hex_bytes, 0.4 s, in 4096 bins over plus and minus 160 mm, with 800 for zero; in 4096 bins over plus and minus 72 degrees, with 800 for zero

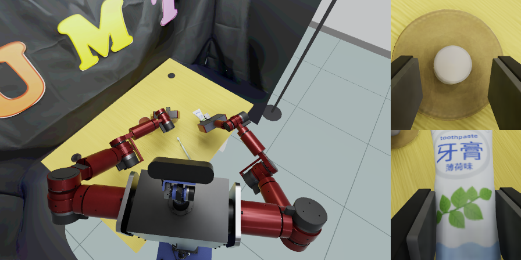R 83 1081 720, -36 73 58, 84 -1 54, 32. L -137 1161 808, 10 86 50, 99 -11 -2, 40. Camera 1209, 2 85 52, 100 -2 0

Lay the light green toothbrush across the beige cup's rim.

8088237EA800800800A978117FC7E3800800800808
